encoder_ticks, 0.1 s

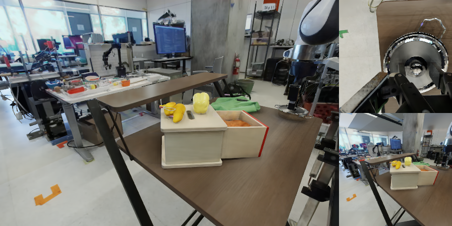R joints -14 31 -7 -131 11 162 -30, 480 -195 49, 0 0 -100, 1 100 0, 41. Camera 365 560 283, 68 -62 -39, -68 -73 -3
1884,2395,1974,555,2168,3896,1710,41

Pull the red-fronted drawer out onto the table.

1887,2390,1971,551,2167,3894,1714,41
